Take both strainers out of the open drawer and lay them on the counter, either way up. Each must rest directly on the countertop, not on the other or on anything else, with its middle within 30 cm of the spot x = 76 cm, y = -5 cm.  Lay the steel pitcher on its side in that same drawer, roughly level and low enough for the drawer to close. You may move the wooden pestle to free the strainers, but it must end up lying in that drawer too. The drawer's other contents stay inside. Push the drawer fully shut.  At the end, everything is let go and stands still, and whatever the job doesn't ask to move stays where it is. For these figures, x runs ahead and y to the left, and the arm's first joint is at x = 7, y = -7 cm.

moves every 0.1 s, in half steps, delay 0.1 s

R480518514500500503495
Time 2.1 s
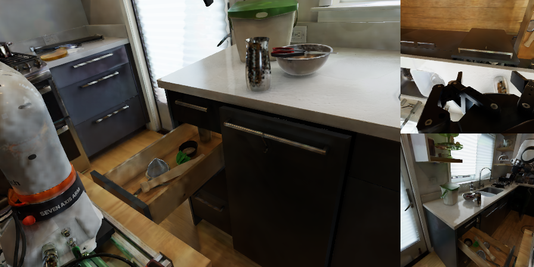C532 R512521394532594506426521564088e384467335

R461536529499500504495
R443550541
R447542537501502504500
R443542539503502503495
R440542539504502504495
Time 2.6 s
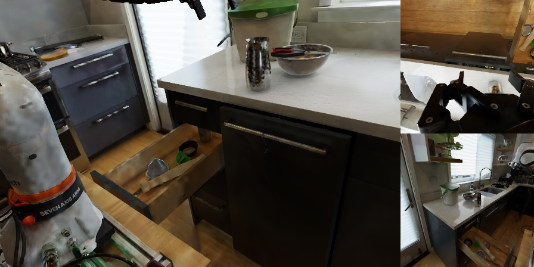C532 R505529399529596504425520563082e383467335

R434548544
R446538536
R444540537504502501495
R440544539504502504495
R434550544504502504500
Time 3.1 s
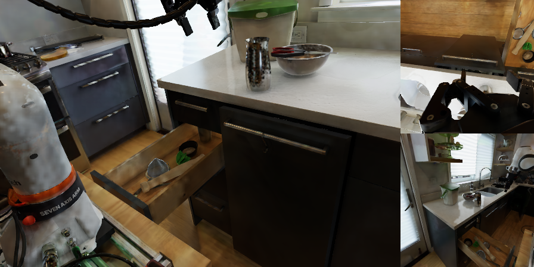C532 R496538406526597504424518563073e381468334

R447540537
R446540539503504503495
R443542539503504503495
R434548544504504504500
R447540534
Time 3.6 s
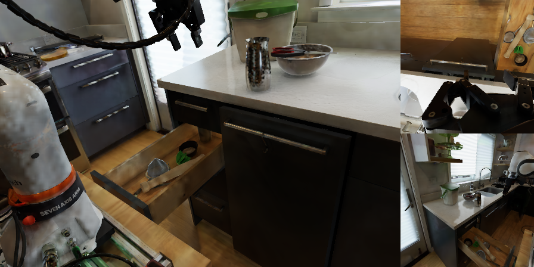C532 R487546412523597503424516563068e380468334

R446542536503502503496
R444544537504502504500
R437550544503504506500
R448538536
R448542536503504503495
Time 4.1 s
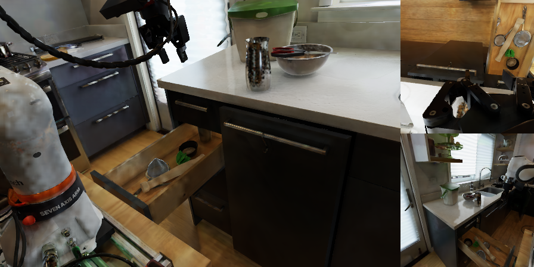C532 R476554419519598503423513562064e380468333

R447546540501504504495
R441556546503504506500
R453546537
R453550537501502504495
R451554539500502506495
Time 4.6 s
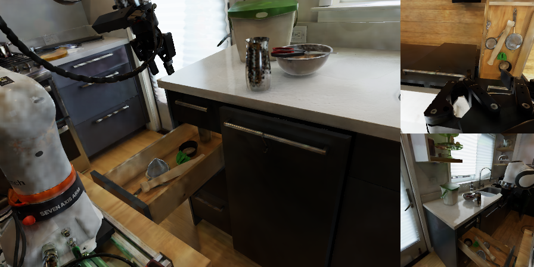C532 R466564426517599503423511562057e382468335

R444562543501504507500
R455552537500504506500
R456556535500504506495
R454560536500504506495
R447568540501504507500
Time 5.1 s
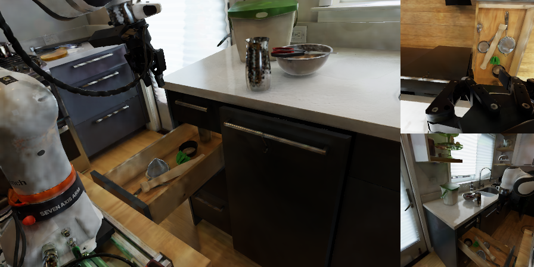C532 R457573432514599502422509562048e385465338

R457556533500504506500
R456560532500504506494
R456564532500504506494
R450572534500504506500
R457560528500504506500
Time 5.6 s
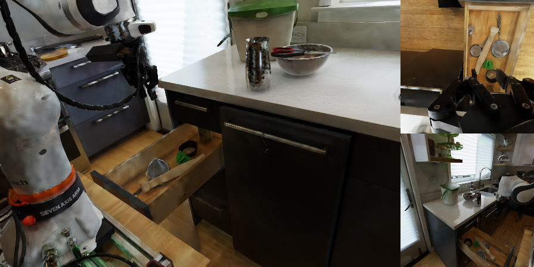C532 R449585438511599502422507562042e390463345

R457566528500504506500
R457570528500504506500
R453578529501504507500
R461566523500504506500
R460570522500504506494
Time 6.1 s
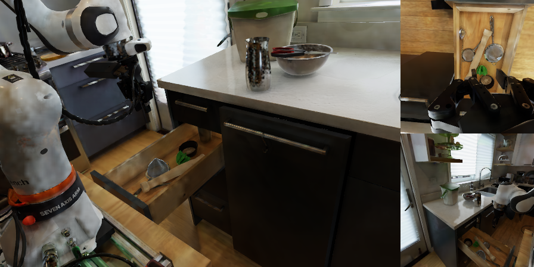C532 R442595441509600502422506562042e395461354

R460574522500504506494
R456584523500504506495
R463568519500504506500
R464574518499502504500
R467578518499502504500
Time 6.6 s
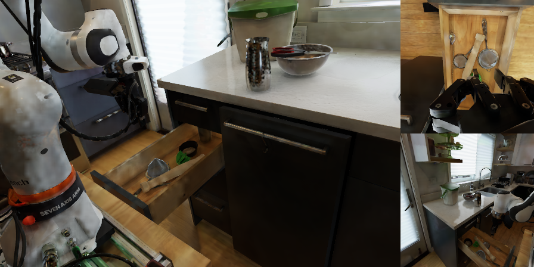C532 R434609444505600502422503563036e403461367

R466588519
R474572517
R476578515498504507494
R477580519498504507495
R477586522498504507500
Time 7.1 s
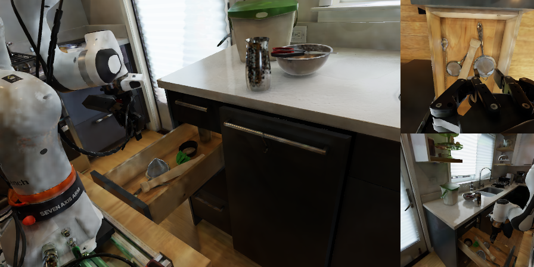C532 R427622445504600501422503562030e412464381

R483576519500504506500
R484572518500504506500
R486564517
R487556515
R490548515
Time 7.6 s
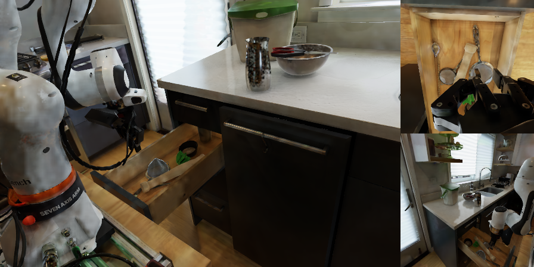C532 R424633446501600501422501563030e420470392

R493540515499502501500
R494532514
R497528514
R498526513
R498524513
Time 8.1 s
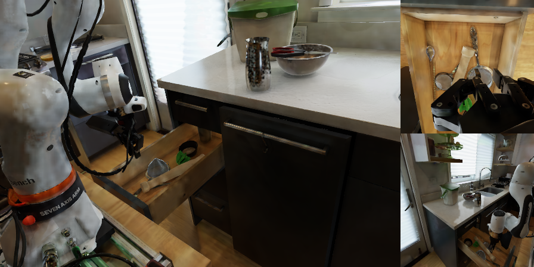C532 R422640446500600500422500563030e422474400

R497524511
R500520511
R501514510
R503508511
R504504510
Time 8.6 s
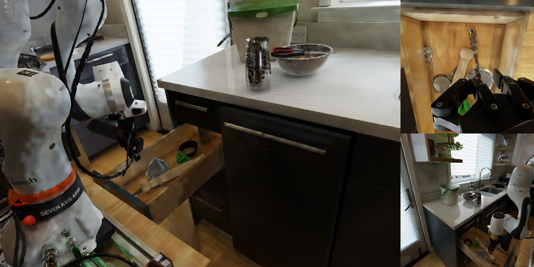C532 R421643446500600499422501563030e421476403

R504502510
R504502510
R503504509
R503504506
R500502503
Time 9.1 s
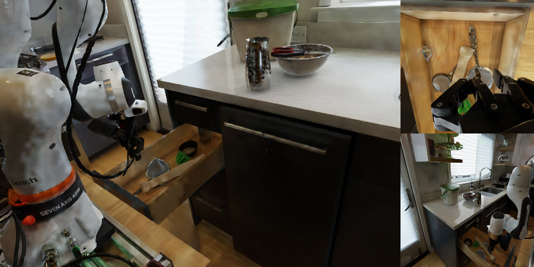C532 R422643447501600500423501563030e422477404

hold
hold
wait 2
R503528500500494500500
R506558503500486500500
R506566503499486501500
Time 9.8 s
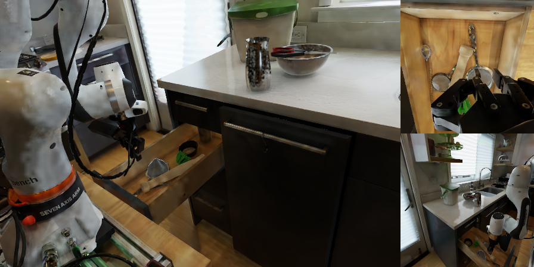C532 R422644448501600500422500562030e421478406

R507584504499484501495
R508596509499480501495
R511582509500482500500
R510582507500482500500
R508576509500484500500
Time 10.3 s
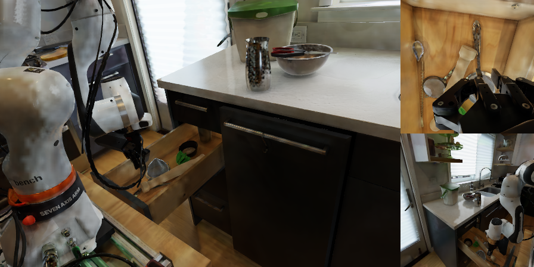C532 R423657448500600500417500555025e420489418

R508568509500486500500
R508548509500488500500
R508542506500492500500
R508534506501492499500
R508532506501494499500
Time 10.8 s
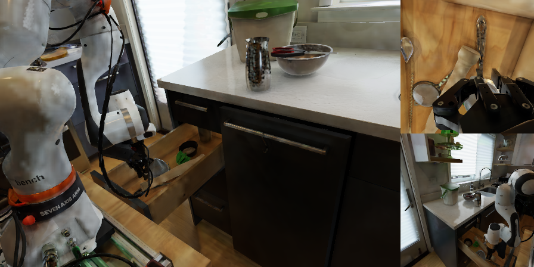C532 R423667448500600499414500551025e419499426

R507528504
R504526504
R506522506
R506520506
R506520506
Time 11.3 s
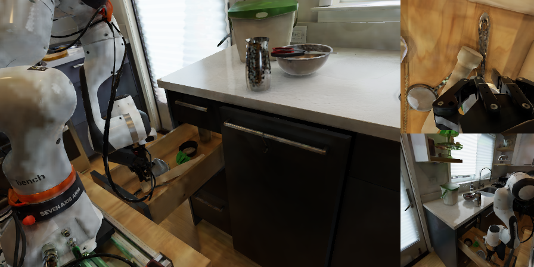C532 R423672448500600499413500550025e418504429

R507518504
R507514504
R507508504
R507504504
R506502503
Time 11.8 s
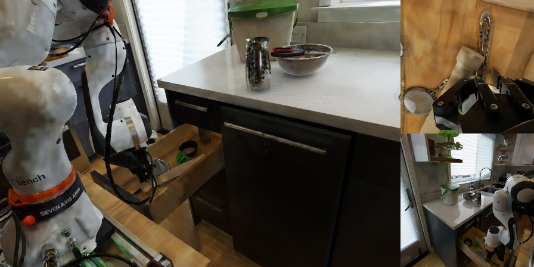C532 R423674448500600499413500550025e417507430

R506500503
R506500503
R504500501
hold
hold
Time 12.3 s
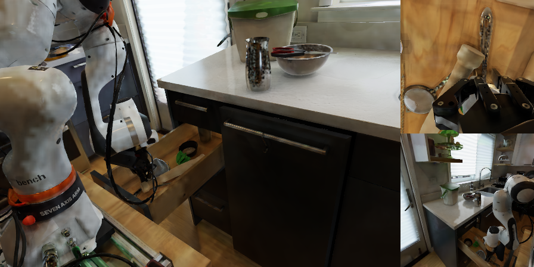C532 R424674449500600500413500549025e417507431

hold
hold
hold
R499500496499500501474
R499500496499500501474
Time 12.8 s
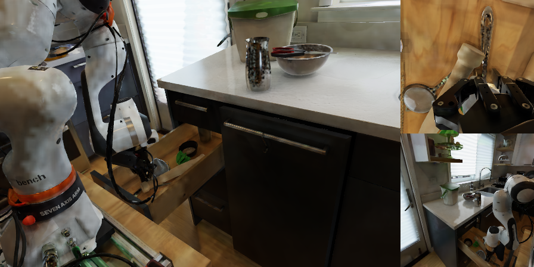C532 R424674449500600500413500549022e417507431

R499502496499500501478
R500502494499500501488
R501502496499500501491
R501502496499500501491
R501502496499500501492
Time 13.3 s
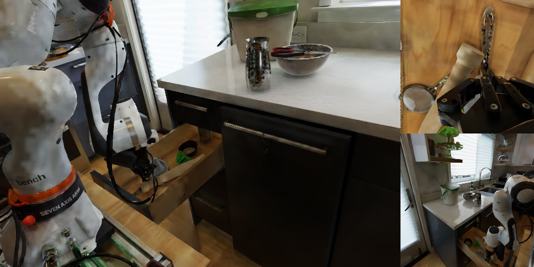C532 R424674449500600500413500549008e417507431

R501502496
R501502496
R501502496
R501502496
R496482496499510499492
R493464496499520499492
R496430496499520499492
R497396500500514500492
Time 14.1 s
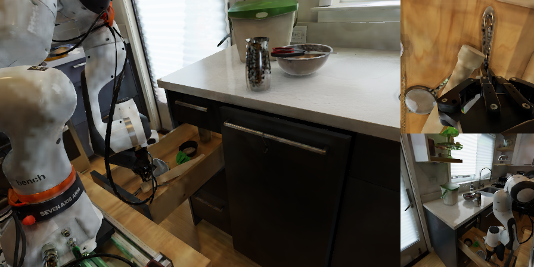C532 R424674448500600500415500553008e419504428

R503362506500510500492
R511340506500508500492
R518324505
R518360499
R521356496
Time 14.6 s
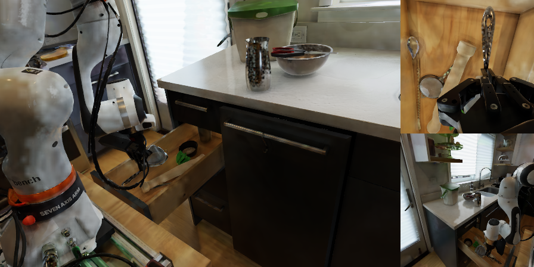C532 R425653451499600500418499557008e424487414

R521352496
R520336503500496497492
R530320508501496496492
R528360498500496492492
R530360491499496490492
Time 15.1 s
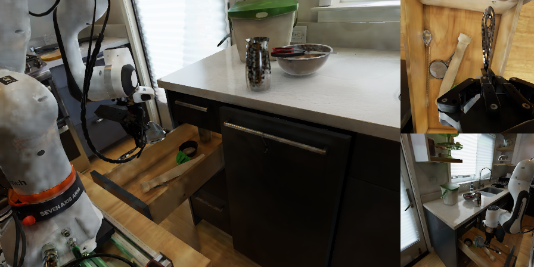C532 R428628456496600501417496556008e423471392

R527358491497496491492
R527342502499496493492
R538328516500496492492
R546322528502496490492
R535366525502498493492
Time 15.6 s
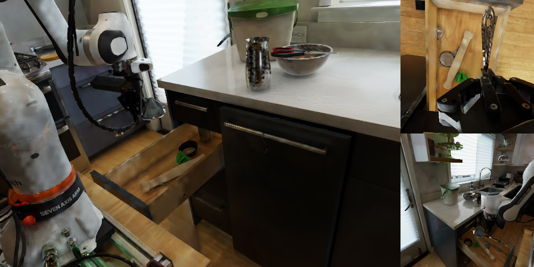C532 R433605457498600499416499555008e407463376

R546380539
R557390553
R568406568
R576422576
R579440576
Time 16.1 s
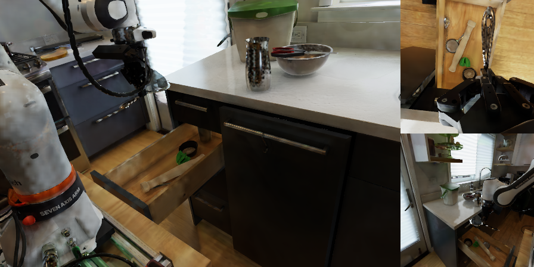C532 R442586465500600501416500555008e402462370

R561464563
R561478566
R564486572
R571488579
R561488569
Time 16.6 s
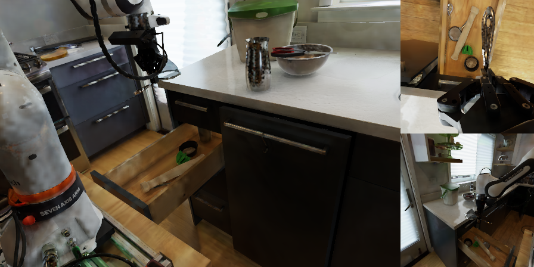C532 R453582476500600501415499553008e411463376

R564492572497506500492
R567494575499506499492
R572494581497508497492
R561494569497508497492
R564494572497508497492
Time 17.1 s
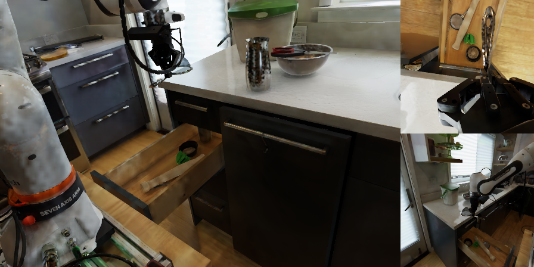C532 R462583485499600501415499553008e422467384

R567496575497506497492
R572494583497506497492
R560494573497506497492
R559496576497508497492
R562496579497508497492
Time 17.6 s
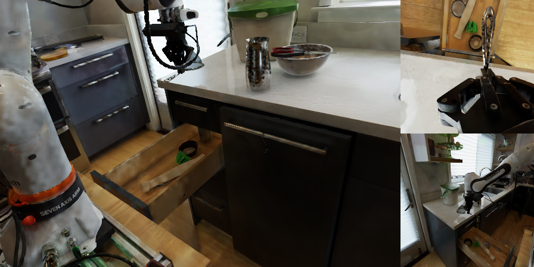C532 R474584496498600501416498553008e433474392

R569494586497508497492
R558494575497506497492
R561500577496506496492
R562504579497506494492
R564504580497506494492
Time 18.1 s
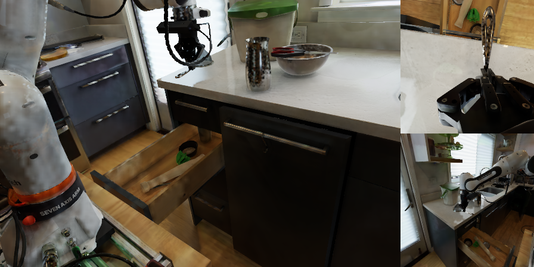C532 R485585507498600501416497554008e441482400

R555502572497506494492
R541514557497506494492
R528520543497504494492
R518522533497504494492
R514518526497504494492
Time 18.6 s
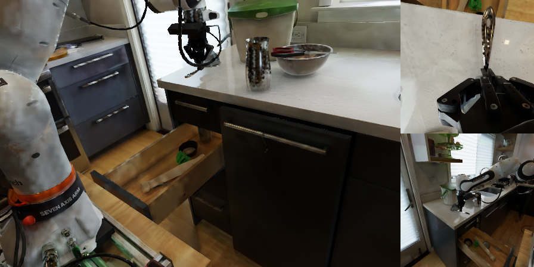C532 R491590514497600501417497555008e446491407

R512512524497504491492
R512506521497504491492
R511502523497504491492
R510502521500504492492
R510504519500504492492
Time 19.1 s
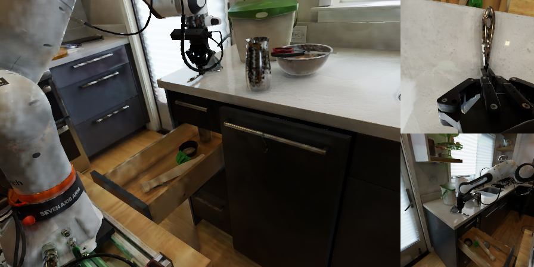C532 R492595514496600500417497555008e447494409

R510502519500504492492
R510498519500504492492
R508498517500504492492
R508496517500504492492
R508496517500504492492
R508496517500504492492
R507496519500504492492
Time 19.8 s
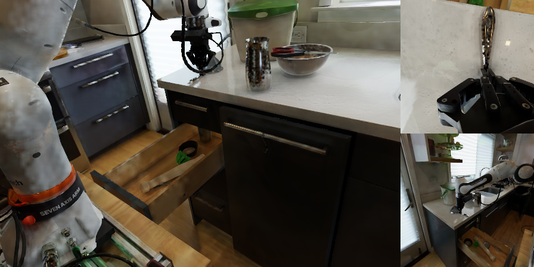C532 R492595515498600500417498556008e447495410

R504494516500502494492
R503494511
R503494503
R503496497
R503498494
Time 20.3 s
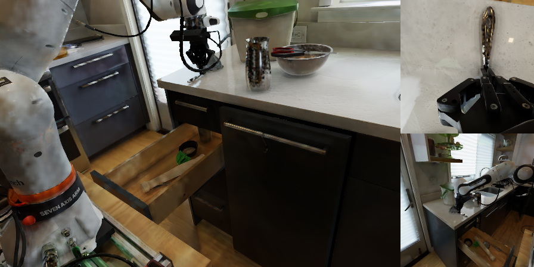C532 R493595517501600500417500556008e446496411

R499500496
R497500497
R497500497
R497500497
R497500497
R497500497
R497500497
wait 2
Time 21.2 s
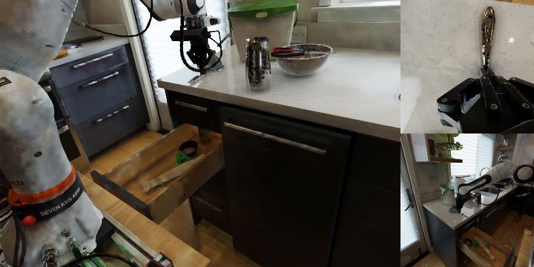C532 R493595517500600500418501557008e446496411

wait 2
R499498499501500501524
R499498499501500501524
R499498499501500501523
R499500499500500500513
hold
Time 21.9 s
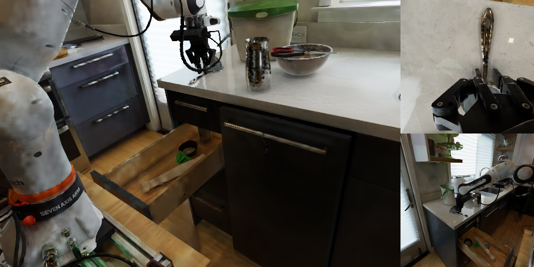C532 R493595517500600500418500557030e446496411

hold
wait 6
R492464489500500500506
R482430478500502500506
R465420456500504500509
R450422434500508500500
